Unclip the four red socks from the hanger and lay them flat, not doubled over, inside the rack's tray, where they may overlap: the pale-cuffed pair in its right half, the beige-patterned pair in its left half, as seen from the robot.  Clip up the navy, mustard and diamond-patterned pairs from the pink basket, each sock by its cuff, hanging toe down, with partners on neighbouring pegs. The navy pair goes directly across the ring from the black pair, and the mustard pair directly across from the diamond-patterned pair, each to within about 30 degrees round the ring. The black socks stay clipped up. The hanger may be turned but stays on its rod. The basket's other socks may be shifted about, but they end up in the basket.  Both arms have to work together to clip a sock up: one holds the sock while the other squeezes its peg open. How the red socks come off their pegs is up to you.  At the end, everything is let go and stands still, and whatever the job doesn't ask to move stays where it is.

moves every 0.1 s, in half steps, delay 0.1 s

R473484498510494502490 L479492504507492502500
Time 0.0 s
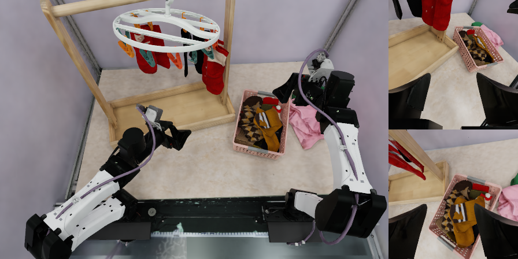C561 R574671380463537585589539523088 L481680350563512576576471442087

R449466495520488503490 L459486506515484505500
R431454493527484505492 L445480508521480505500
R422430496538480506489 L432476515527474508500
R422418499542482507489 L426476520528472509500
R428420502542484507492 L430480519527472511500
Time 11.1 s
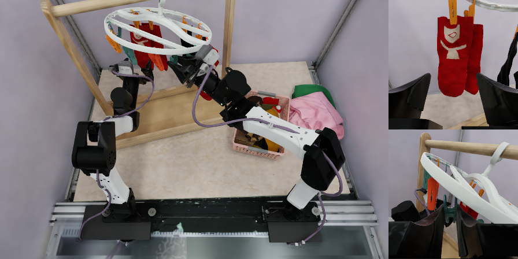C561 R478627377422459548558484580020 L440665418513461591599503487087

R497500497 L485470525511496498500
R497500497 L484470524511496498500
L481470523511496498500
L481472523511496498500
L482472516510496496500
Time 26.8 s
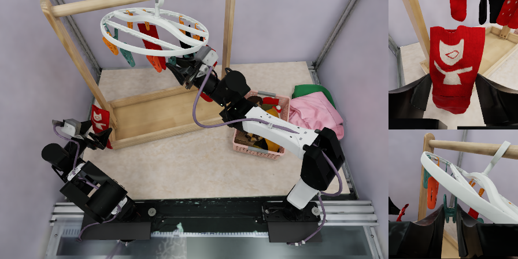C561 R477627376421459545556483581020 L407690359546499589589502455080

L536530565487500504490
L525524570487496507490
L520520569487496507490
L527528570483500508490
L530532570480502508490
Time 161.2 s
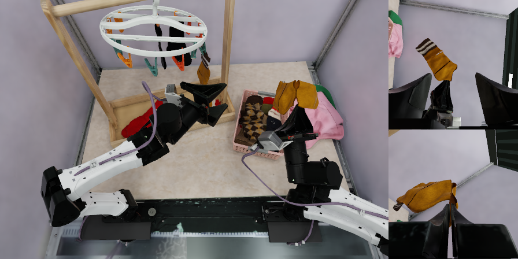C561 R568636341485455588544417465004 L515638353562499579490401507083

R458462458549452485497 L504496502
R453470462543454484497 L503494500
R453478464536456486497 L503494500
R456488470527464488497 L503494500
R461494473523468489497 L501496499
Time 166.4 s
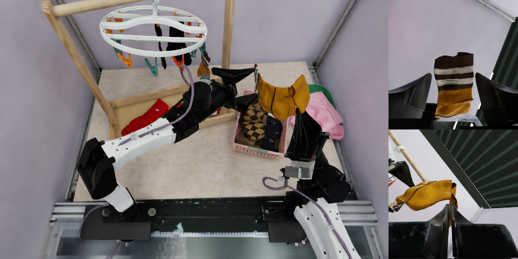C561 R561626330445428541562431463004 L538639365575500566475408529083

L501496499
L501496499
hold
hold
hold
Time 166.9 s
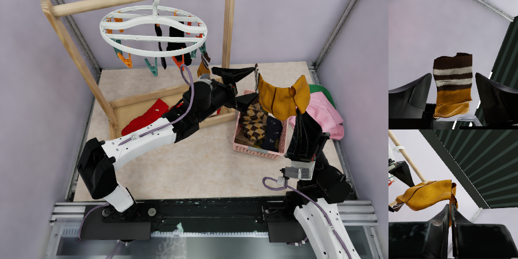C561 R561626329445428541562431463004 L538638365575499566473408528083

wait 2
L501502501500510506500
L501500504501520510500
L500502506500530514500
L497510511499534520500
L497522508499538525500
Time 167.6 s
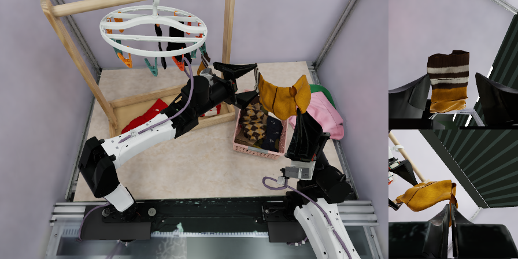C561 R562625329445427541562432462004 L539635365581498559476408530083

L498520504499540525500
L497520500501528521500
L494520497499518517500
L493518496500508511500
L494518497500504508500
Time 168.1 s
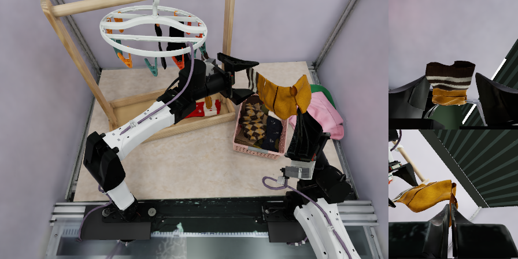C561 R562625330446427542563432462004 L539635367590505544489406533083

L493516501500500508500
L493516504500500508500
L493514504498498507500
L493508504
L496502501
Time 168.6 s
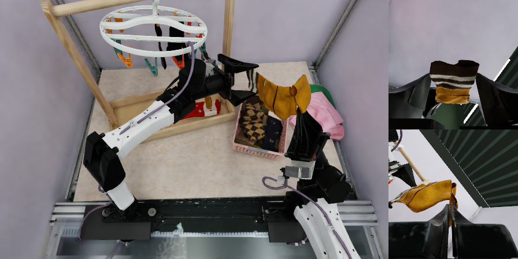C561 R562626330446427542562432462004 L539638367590509543493406534083

hold
L497496500
L497494500
L499494499
L497494500
L497494500
L497494500
L497494500
L497496500
L497494500500486500500
L499492501497474500500
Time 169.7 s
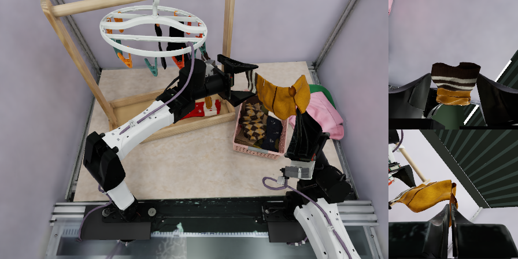C561 R562626330445428542562431463004 L539638367590510543494406534083

L497492500497464500500
L497496497493458501500
L500506497491454503500
L498508504489452502500
L496510507490462501500
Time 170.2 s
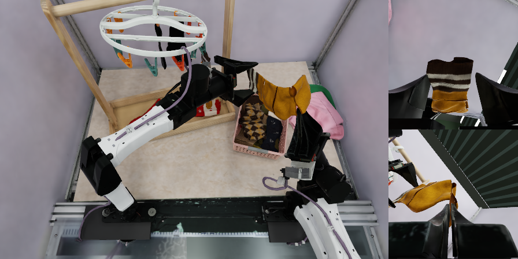C561 R562625329445427541563432462004 L539635367580510560488406531083

L494512508492474500500
L491512508493484501500
L496512504494492500500
L497512500496494501500
L500510497
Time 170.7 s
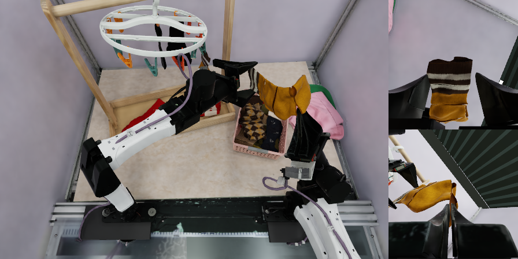C561 R562625329445427541562432462004 L538636367572511569485406531083

L500508494
L500508497
L502504496
L503504494
L503504494
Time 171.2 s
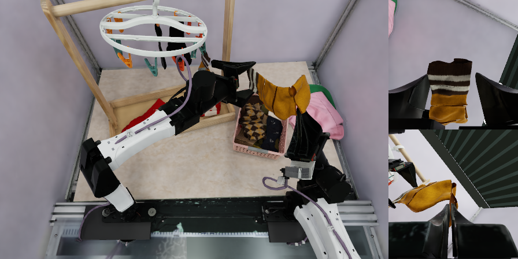C561 R562626330445427541562431463004 L537636368570512571484407532083

L504502496
L503502497
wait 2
L503504497
L503508497
L503508497
L503506497
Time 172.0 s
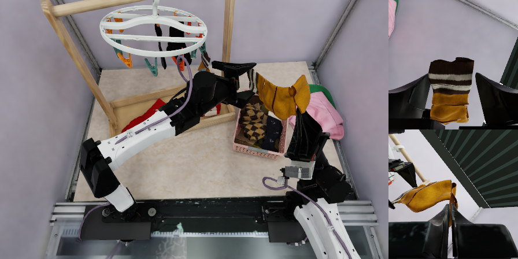C561 R562626330445428541562431463004 L538638367570513570485407533083

L501498499501502499493
L501496499501502499493
L500496500501500499486
L500496500501500499486
L500496500501500499486
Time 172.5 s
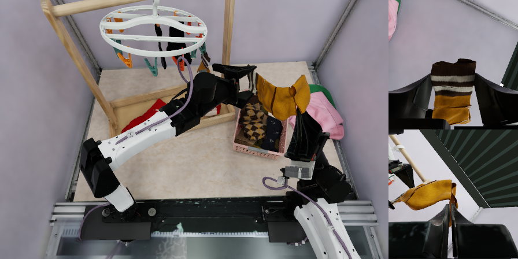C561 R562626330445428542562431463004 L538638367570514570485407533071

L500496500501500499486
L500496500501500499493
L500496500501500499493
L500496500501500499493
L500496500
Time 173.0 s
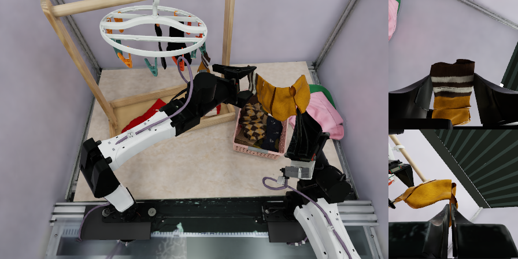C561 R562626330445428542562431463004 L538638367570514570485407533071

L500496500
hold
L500496500
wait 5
R500500500500500500528
R500500500500500500528
R500500500500500500524
hold
R500504503
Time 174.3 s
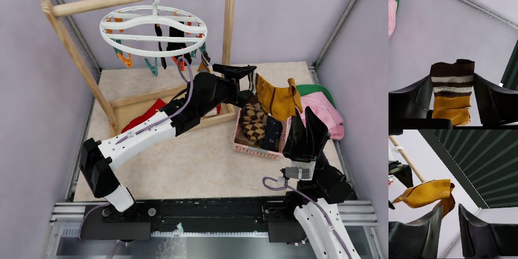C561 R562625329445427541563432462030 L538638367570513570485407532071

R500504503
R500504503
R511520495494502500500
R523534487493504501500
R530550480492506500500 L476518501508492512490
R527570485484502498500 L453534500516486523490
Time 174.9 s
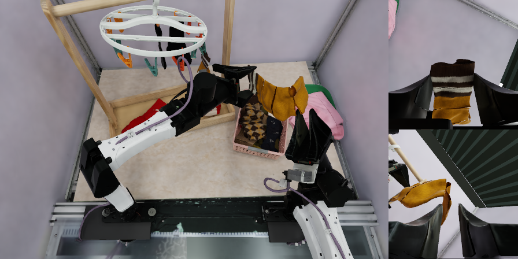C561 R566625326448426542561433457030 L538638367570513570485406532071

R511562498483494499500 L436548499524480532490
R497546500486486500500 L432544503530476538490
R480528497492480500500 L442532508537476539490
R484524501492484500500 L453530511537476542490
R494526511490492501500 L466524510538478544490
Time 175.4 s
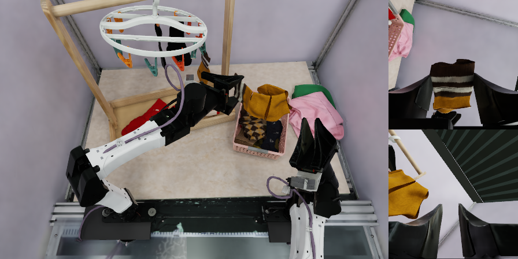C561 R568630324448427544560432458030 L528645365561514578499402519071

R498528516489494500500 L476522509538480547490
R501524516490498501500 L483514511540482545490
R501516510494500500500 L485508511541482547490
R503508509 L488502514542482545490
R503504506 L490498512542482545490
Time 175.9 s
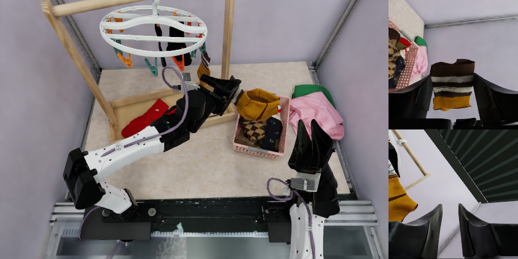C561 R567633324446429545561430463030 L525647365551509586522402498071

R503502503 L490496515542482545490
L490500515541482547490
L482504516541482547490
L478510518539482548490
R482498519490490501500 L468518519539480548490
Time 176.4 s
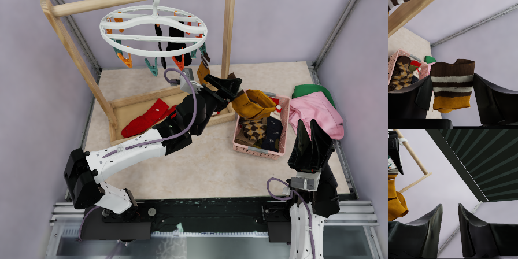C561 R567633325447429546562430464030 L523643366543497590543413477071

R463494537479476504500 L460514518539480548490
R447490555467466506506 L446512515540480545490
R453478564466470507506 L434508515540480545490
R462480579462476509508 L422508513540478542490
R462486585460476510500 L415510517540476542490
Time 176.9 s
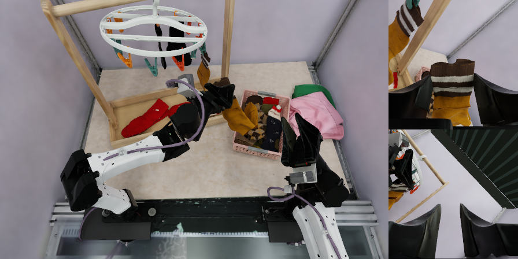C561 R557634331436436542567426489036 L516647367538487592566434464071

R458480575463472510506 L414516520540474542490
R453468558468468513500 L419520519538474544490
R452460551470464515505 L430518513538476544490
R448458546468462516500 L439516511538476544490
R445458546468458516506 L453510506540478542490
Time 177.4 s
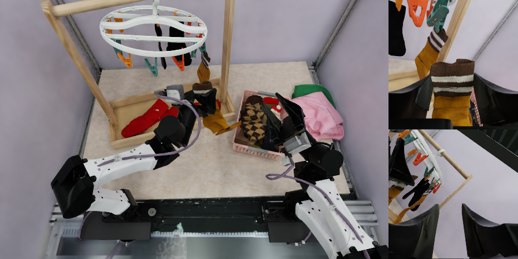C561 R547636347429448547567429523043 L502652368530475592583460462071

R441456542470456515500 L465506503541480544490
R439458540470454515500 L479504501541480544490
R438454536473452515500 L491508503541482547490
R438450530474452516500 L506514503538482549490
R437446529477452516500 L513516499538482549490
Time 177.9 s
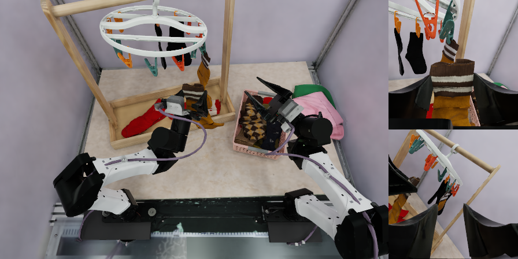C561 R536637361422456544562445556048 L495652368525460588594487467071

R437448529475452518500 L514510498530488538490
R437444526477450516500 L513510499520494528490
R440444526477450516500 L513508499509498519490
R438446528474450516500 L514512500505502514490
R441450525475454515500 L518520502501504513490
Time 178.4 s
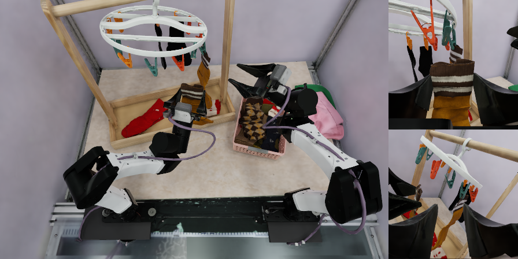C561 R524636373415460534548466581048 L494652368524451584597504475071

R447452517480458513500 L520522503498504513490
R457454510484464512500 L520524503498504513490
R473458498494474511500 L517524506497502511490
R479458495498478510500 L511518503497502508490
R480458494500480508500 L507510502
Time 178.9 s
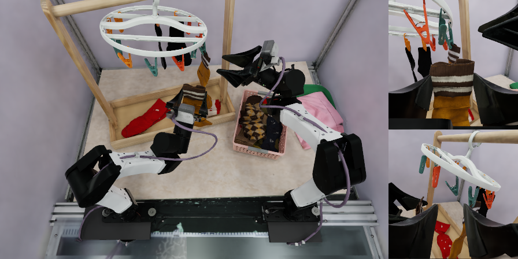C561 R515635380411461524532484593048 L496653368527451583596509474070

R480456497501480510500 L501506501
R482460498500482508500 L501504501
R483466497501484507500
R485464495501484507500
R485462495504486507500
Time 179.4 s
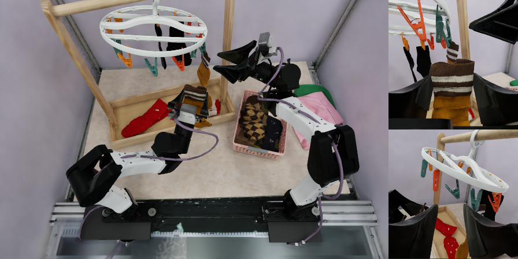C561 R512634383410461520525492596048 L496654368528452583596511473070

R486464494504486507500
R489466491507490507500 L497496500
R493466487508492506500 L497496500
R498466486511494506500 L497496500
R498464486514496506500 L497496500
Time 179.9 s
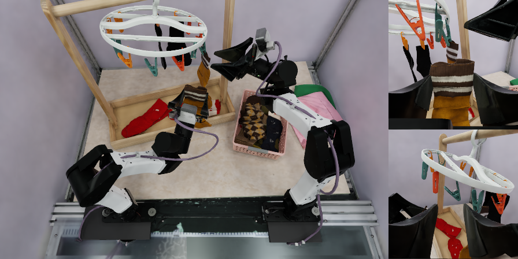C561 R510634384410461518521497598048 L497655368529453583596511473070

R499464487514496506500 L497496500
R499464487514496506500 L497496500
R499470487513496505500 L497496500
R499482490508498503500 L497496500
R499494496 L497496500
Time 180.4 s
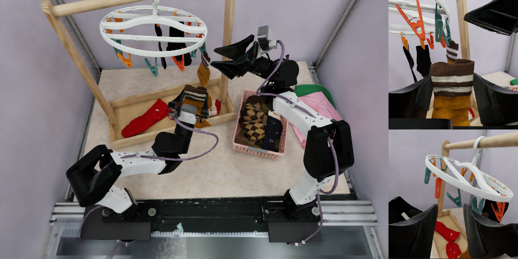C561 R510630383410458514519492598048 L497655368529453583596511473070

L497496500
L497496500
R500504503 L499496499
R500504503
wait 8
R484516518487500501506
R468528533480500502506
R468526533480500502500
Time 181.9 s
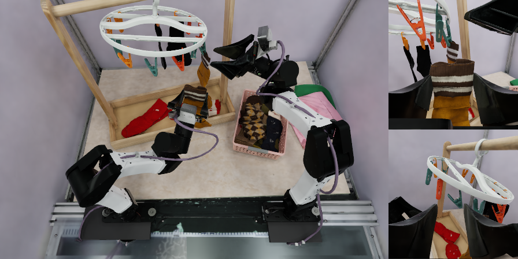C561 R508631383410458513518493598053 L496655368528453584596511473070

R463520534481502504500
R467506529484504507500
R475490520491504508500
R473486515494504505500
R476486512497506506500
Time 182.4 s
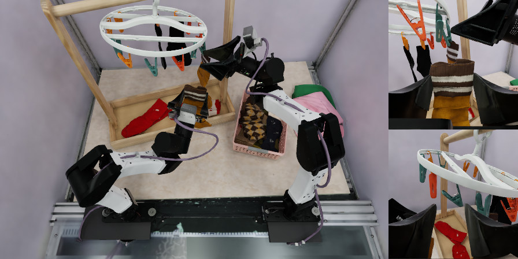C561 R501636387410460516516502599053 L496655368528453584596511473070

R474484510498506504500
R483486508501506504500
R485488511503506503500
R488488514503506503500
R487484512503506503500
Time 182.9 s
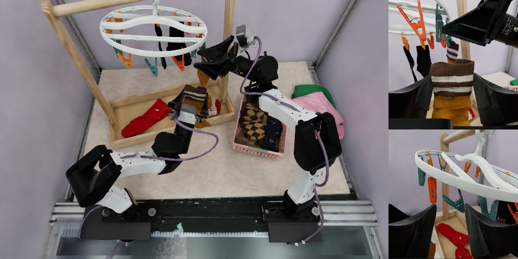C561 R497635387410460516516505599053 L496655368528453584596511473070

R484484509503506503500
R484484509503506503500
R490486510503506503500
R494488511504506504500
R500490508503506503500
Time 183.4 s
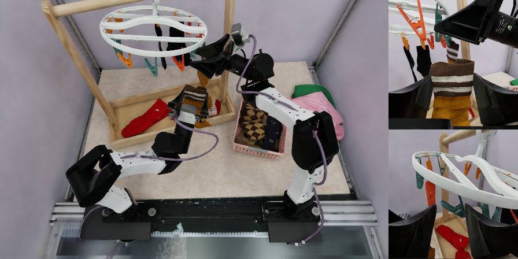C561 R494634388410460517516505599053 L496655368528453584596511473070

R503488509506506503500
R503486506506506503500
R503484506506506503500
R503486503504504504500
R501490501
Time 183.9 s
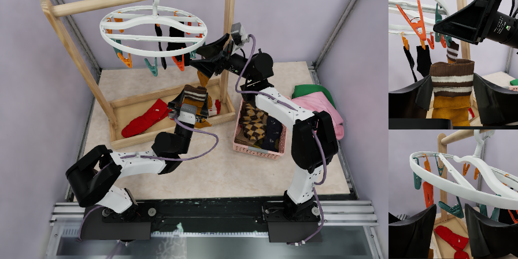C561 R494634389411459518518504598053 L496655368528453584596511473070

R500496500
R501496499
hold
hold
R501496499510496499500
R500494500517492498500
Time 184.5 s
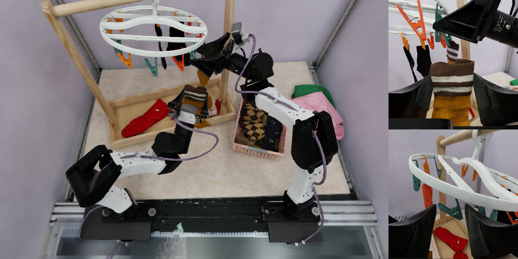C561 R494633389411458518519504598053 L496655368528453584596511473070

R500494500524488497492
R503498500528484495492
R504498496531484495487
R510496496531484495492
R510494493530484494488
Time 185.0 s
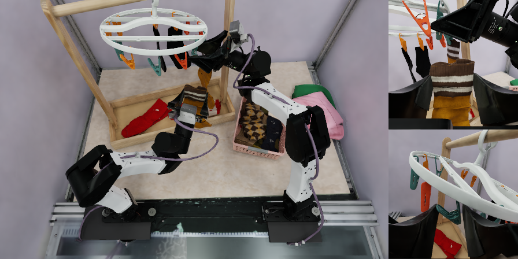C561 R492632391410456508513491599042 L496655368528453584596511473070

R509492492530482494492
R507496490521486494463
R507502490511490495467
R506506489504492493477
R507504490503494494481
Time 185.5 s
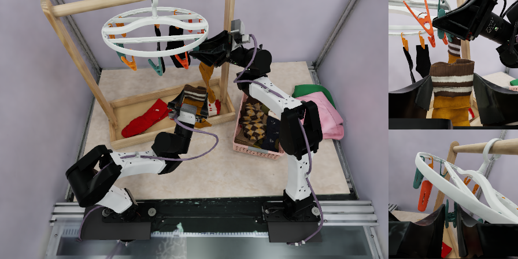C561 R492630391410456496507477597020 L496654368528453583596511473070

R506504492500494494481
R507506493500496494481
R506506495500496494490
R506504497
R503508497 L492498529507494510490
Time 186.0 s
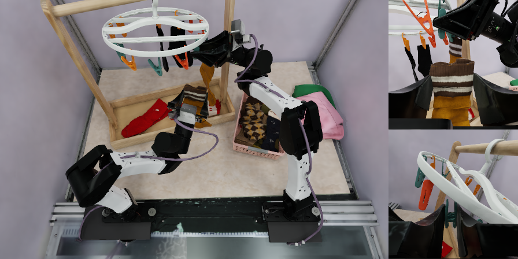C561 R493630390410457494505476597019 L496654368528453583596511473070

R502512496 L485494558513490520490
R500514497 L485496566515488525490
R500514497 L486506582516486534490
R500514497 L495514576514488539490
R500514497 L498510573516490537490
